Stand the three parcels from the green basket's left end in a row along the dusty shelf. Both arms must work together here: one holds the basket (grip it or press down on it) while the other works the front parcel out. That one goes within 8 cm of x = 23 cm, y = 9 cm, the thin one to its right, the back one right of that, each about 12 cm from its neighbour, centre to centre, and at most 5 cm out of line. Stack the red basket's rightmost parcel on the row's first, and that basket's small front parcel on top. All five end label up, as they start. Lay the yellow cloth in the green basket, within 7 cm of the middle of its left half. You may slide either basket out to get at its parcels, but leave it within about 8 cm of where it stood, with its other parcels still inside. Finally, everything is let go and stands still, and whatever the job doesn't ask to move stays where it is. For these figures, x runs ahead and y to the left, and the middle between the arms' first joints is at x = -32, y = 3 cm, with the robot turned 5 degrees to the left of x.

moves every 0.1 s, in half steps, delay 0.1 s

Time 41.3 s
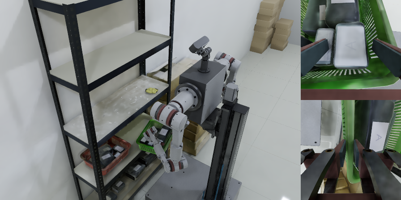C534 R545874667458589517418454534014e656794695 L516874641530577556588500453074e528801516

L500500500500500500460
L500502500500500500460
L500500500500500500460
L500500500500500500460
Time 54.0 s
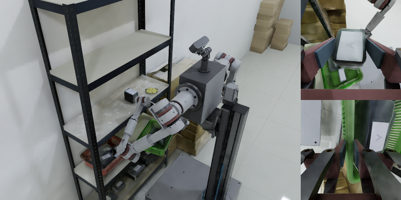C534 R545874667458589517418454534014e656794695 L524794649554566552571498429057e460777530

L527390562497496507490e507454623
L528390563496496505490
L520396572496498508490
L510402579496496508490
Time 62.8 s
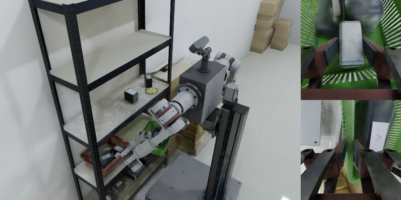C534 R545874667458589517418454534014e656794695 L505877647531577556588500452044e465783521

Re507504485 L498410501
Re509504481 L504402502
L510400503e496498488
L523392505498500501490e506504498
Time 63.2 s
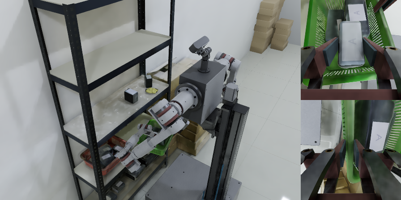C534 R545874668458589517418454534014e657794693 L506858647531577556588500452044e462781517

L536382509
L535380512500490500490
L525380511498478501490
R483500514500504500490 L524376512500478500490e537522535
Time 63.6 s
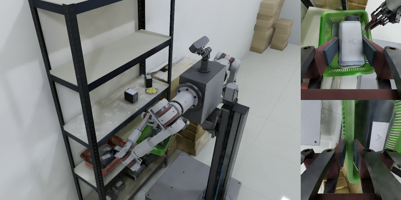C534 R545874668458589517418454534014e656794693 L511834647526579555591499458044e463781520

R465500527502508499490 L520376510500480500490e539520548
R455500533500510500490 L519376513502480499490
R448500535498512501490 L517376513501482502490
R446498539500512500490 L515372514501478502490
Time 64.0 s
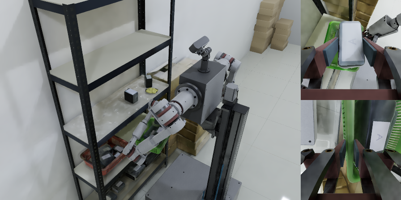C534 R538875673459589520419455537014e651796693 L515808649516580558597499474044e469783532

R445498537500512500490 L513372518500476500490e547490607
R445498537501512502490 L501376526500474500490e554478619
R447500536501510502490 L495378538502472499490
R448500537500510500490 L469394557503464500490
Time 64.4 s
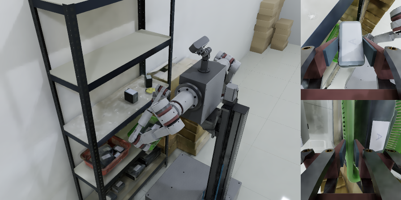C534 R526875681461589524423454544014e640798692 L515782653504581559600500494044e476778554

R448498537500512500490 L451408572504456502490
R457498529498510501490 L437440580504456502490
R468498521498506501490 L427466587504456502490e489436557
R484498512500504500521 L419486586504458502490e479438542
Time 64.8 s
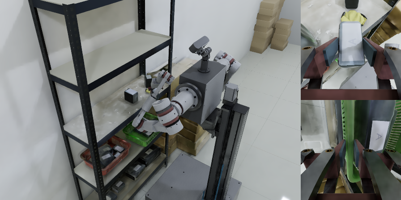C534 R517874688462589526426454549015e631798692 L503766669483579559596500527044e480766574

R495500504500502500521 L413494587504462505490
R500500500500502500518 L413504585502464503490
L419504583503468500490
R506488495 L440518560503474500490e486452525
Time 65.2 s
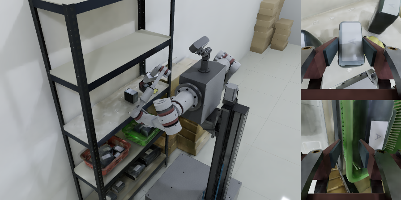C534 R515874690463589527426454550034e629798692 L484766687466578553584501554044e478755582

R513476493 L459530539501480502490e481462514
R515466489 L477534519500490503490
R516462488 L494530502
R513468491 L499526498e479494491
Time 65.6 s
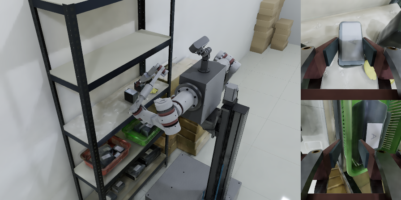C534 R517868687462589527427454550034e631798692 L477771695459577549577500564044e476749585

R510476493 L500524500e474486491
R506488495 L496510501500500503516
L498502501500500500516
L500500500500500500514
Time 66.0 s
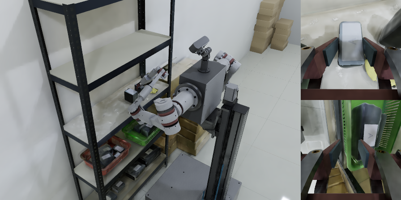C534 R518864686462589527427453549034e632798692 L477775695459577549577500564050e474749584

L500500500500500500505
hold
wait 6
R508480494492508499507 L509480489
R516460488483518497507 L518460477
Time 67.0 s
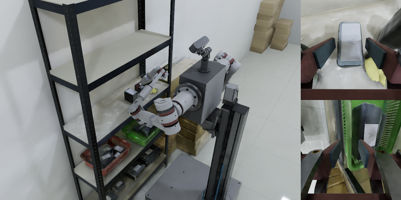C534 R519863686463589526427455551035e632798692 L477775694459577549577501564059e474748584

R524434482475528496515 L536462454500496500500
R531414478470534492512 L548470433499494498500e490490500
R528406477467536492518 L556510420499490496508e495510489
R525404477465538493513 L555542411499484498508
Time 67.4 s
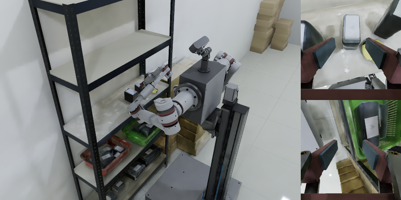C534 R527849682474595516440471574053e628799689 L486768683458577547574499567060e474748584

R518402484465540493519 L556562406496482498511
R513404488465540493513 L554566404496482495507
R505398494476540500512 L539576408496486495509
R500392497485542506506 L526586410496488495506
